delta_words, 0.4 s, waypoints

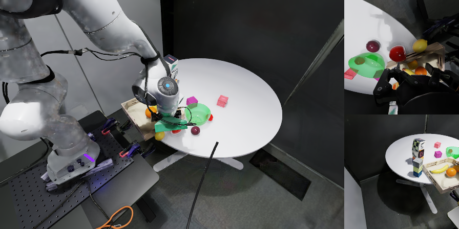R -35 649 531, -6 94 33, -99 -2 -13, 86. Camera 758, 0 75 67, 100 0 0

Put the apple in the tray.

R right 48 down 14 near 25 tipaway 9 ccw 3 tipleft 1 close 1
